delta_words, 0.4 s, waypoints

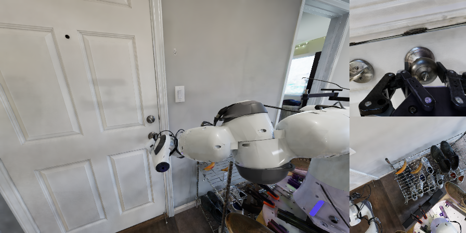R -181 382 768, -32 0 95, -17 98 -6, 54. Camera 516, -1 27 96, 100 4 0

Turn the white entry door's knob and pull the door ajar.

R right 14 down 1 near 58 tipnear 2 cw 4 tipleft 6 close 40
